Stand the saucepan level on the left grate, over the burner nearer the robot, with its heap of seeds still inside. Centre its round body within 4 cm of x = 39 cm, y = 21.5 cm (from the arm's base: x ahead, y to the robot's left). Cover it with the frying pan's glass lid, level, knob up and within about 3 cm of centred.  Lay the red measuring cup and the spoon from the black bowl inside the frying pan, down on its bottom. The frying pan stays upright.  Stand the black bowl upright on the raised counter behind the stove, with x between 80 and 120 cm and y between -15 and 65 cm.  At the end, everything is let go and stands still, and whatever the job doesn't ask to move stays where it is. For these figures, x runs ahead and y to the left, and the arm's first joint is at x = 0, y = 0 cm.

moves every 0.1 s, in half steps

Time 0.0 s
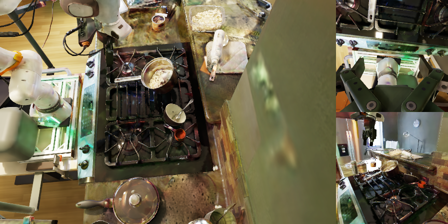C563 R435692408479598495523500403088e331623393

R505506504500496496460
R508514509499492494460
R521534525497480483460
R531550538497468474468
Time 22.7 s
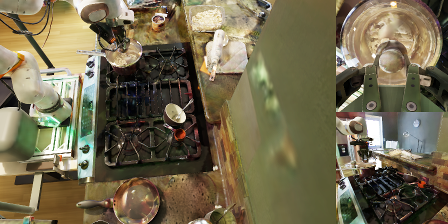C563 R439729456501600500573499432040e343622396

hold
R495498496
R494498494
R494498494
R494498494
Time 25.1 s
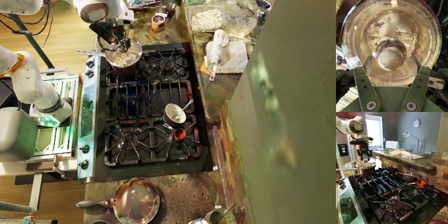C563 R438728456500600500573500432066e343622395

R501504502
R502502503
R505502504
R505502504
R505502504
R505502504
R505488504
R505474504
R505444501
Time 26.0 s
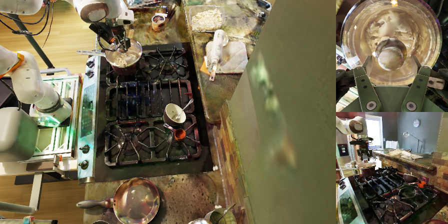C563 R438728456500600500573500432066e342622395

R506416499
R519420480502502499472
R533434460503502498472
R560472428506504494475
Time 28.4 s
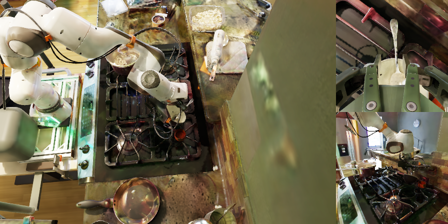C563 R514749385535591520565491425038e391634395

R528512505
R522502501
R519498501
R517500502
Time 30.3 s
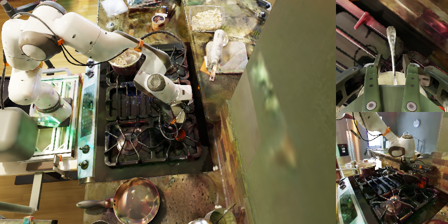C563 R519756387536591521566491425038e397639395

R518526503
R513512499
R508502498502500499462
R506498499502500499462
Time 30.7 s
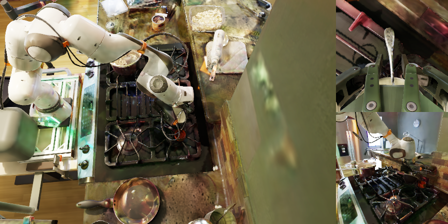C563 R521759387536591521565491425030e400641396

R502498499500500500465
R499502503500498500474
R498502504500498500483
R497504502500500500492
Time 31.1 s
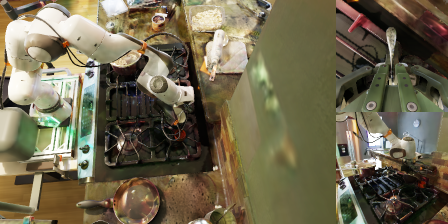C563 R522758387537591521566491425007e400641395

R497504499500500500493
R497504499500500500493
R496504500
R496504500
R496504500
R496504500
R497490502
R499478503
R499446503
R500416504
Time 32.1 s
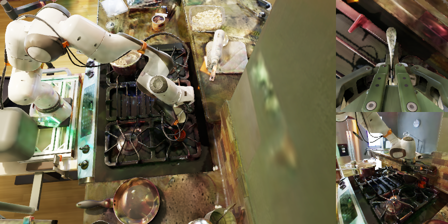C563 R522757387538590521566490425007e399641395

R495384496
R486364487
R467360463501504506493
R454366444501506509493
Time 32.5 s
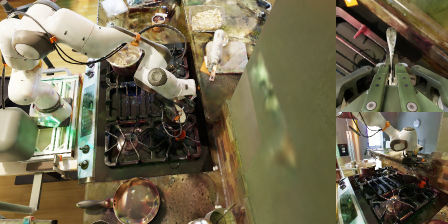C563 R523741384539590521566489426007e393636394

R430400411499510510493
R412432387496514514493
R393470366496520516493
R381494358495522519493
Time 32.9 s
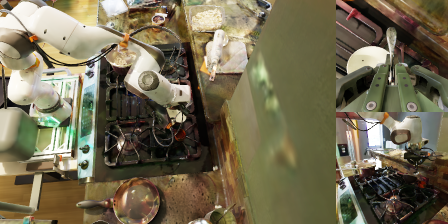C563 R514732367537591517562489423007e385631390

R379506358497524518493
R378508360496524516493
R379506362496524516493
R380504364496524516493
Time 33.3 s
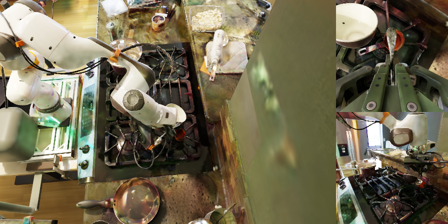C563 R500736344533594510554490416007e381630386

R383502364496524516493
R384502366497524515493
R385504365497524515493
R387506364497524515493
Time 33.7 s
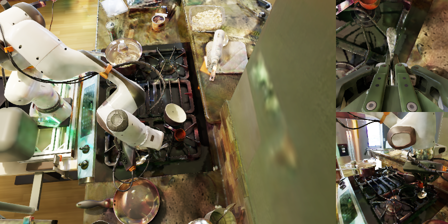C563 R485739322529596503544490411007e378629382

R395516362497522515493
R403526360496520514493
R427548365496514514493
R447566369498510513493
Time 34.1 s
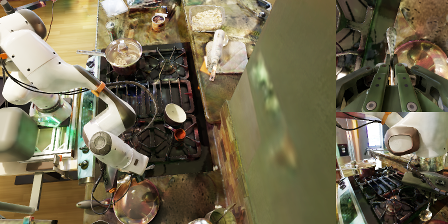C563 R471744301524597499536490407007e380631378

R480580382498506508493
R503588390499502505493
R515590413
R522586430
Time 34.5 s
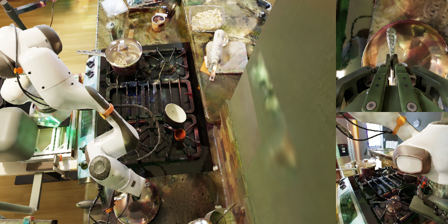C563 R468758288522598499535491407007e390638371

R521576453
R520566470
R519548480
R516532484
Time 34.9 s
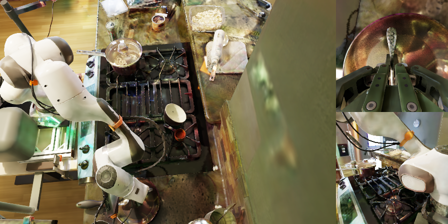C563 R469770285520598499535492407007e396645367

R513520486
R513512486
R511502487
R511494487
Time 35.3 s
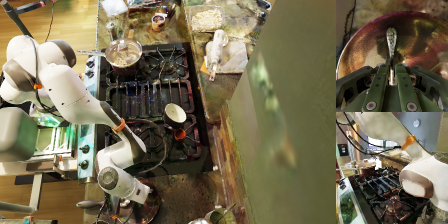C563 R469773285521598499535491407007e398647366

R509492488
R509492488
R509492488
R507492489
R505492493
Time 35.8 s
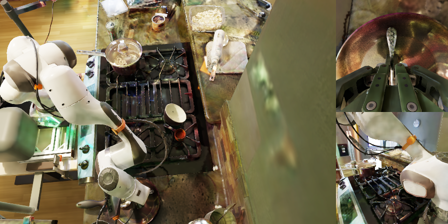C563 R470773283521598498535491407007e398647366

R502494496
hold
hold
hold
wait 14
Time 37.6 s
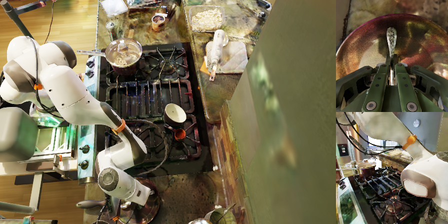C563 R470772283522598498535490407007e398647366

R499500503503500501516
R499500503503500501516
R499500503501502502515
R500498500500502500507
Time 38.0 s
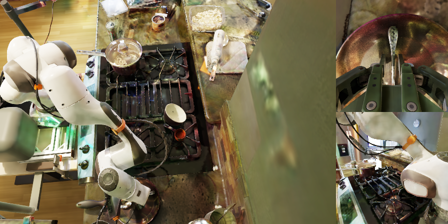C563 R470773283521598498535491407023e398647366

hold
hold
hold
hold
hold
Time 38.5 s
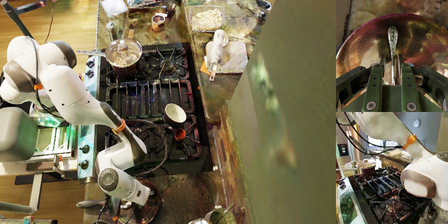C563 R470773283521598498534491406023e398647366

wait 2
R497484499
R494472501
R486436504
R476406507
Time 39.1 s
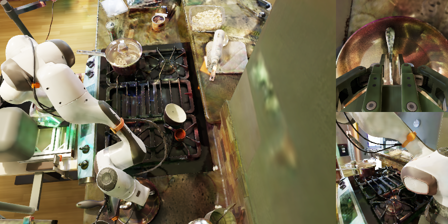C563 R471768282523597498534490406023e396645367

R482392533501498502519
R490392559501498502519
R514410605502498503516
R532428639500498504507
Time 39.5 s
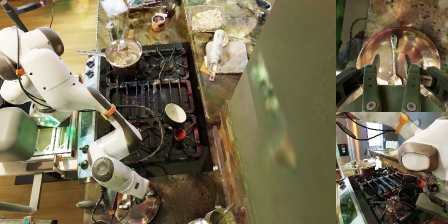C563 R473752289523597498534490406042e389637372

R546438660
R550442667
R551442665
R548440659
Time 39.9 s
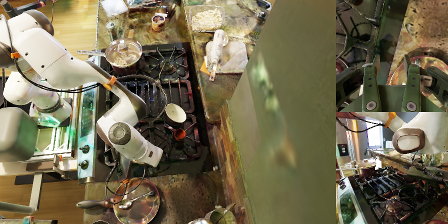C563 R484742314522598499534491407042e383632381

R549440657
R549438657
R547444658495494507500
R545448659493488511500
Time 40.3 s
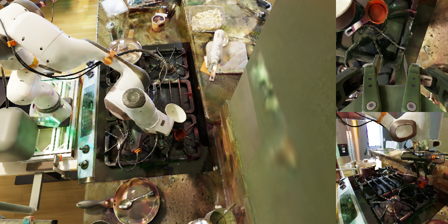C563 R493733338521598499536491407042e378628386

R540460653486478520500
R538468646480470525500
R529482631472460535500
R524494618467452542500
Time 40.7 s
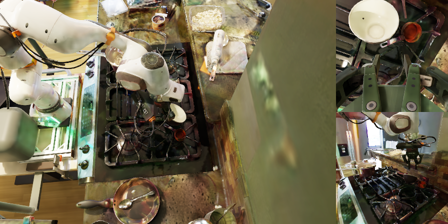C563 R496727362509599493552489415042e378628392

R521506605462446547500
R521516596459442549500
R524522590459440549500
R525524587462438550500
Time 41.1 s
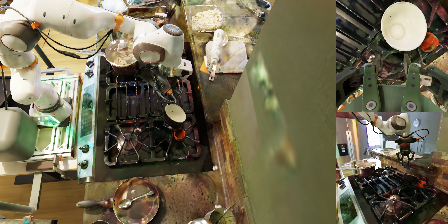C563 R495727380490596475575491435042e386632398

R524536565468446544500
R519546545471452538500
R514566508479466528500
R506578483486476520500
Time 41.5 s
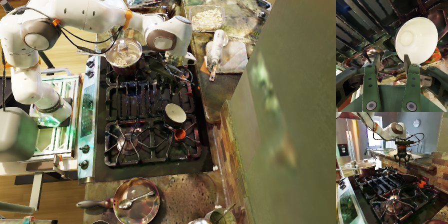C563 R496734388481590461588498452042e394638404

R504568470493484511500
R504554470495488507500
R509534479498490501500
R511522487500490500500
